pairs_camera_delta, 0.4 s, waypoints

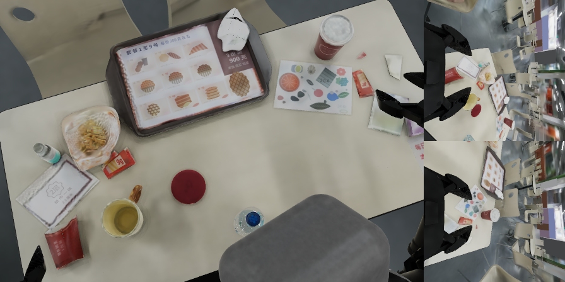R 418 -136 1003, -42 -51 75, 86 -48 15, 78. L -392 201 861, 8 -66 75, 99 12 0, 92. Camera 1140, 0 -24 -97

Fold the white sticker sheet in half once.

R: position x=-9 y=-1 z=+32 rotation rx=-1.5 ry=+2.1 rz=+5.8 grip=-9
